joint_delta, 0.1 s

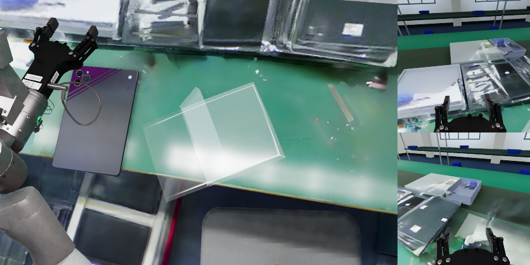R joints -16 29 28 -125 27 41 25, 465 -330 249, 92 28 -29, 28 -96 -1, 70. L joints 7 12 -32 -126 -1 48 -46, 467 348 249, 93 -24 -28, -24 -97 1, 70. Camera 147 3 850, 23 19 -96, 5 -98 -18

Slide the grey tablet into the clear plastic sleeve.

R491520493497491497518500 L528500484496500466489466
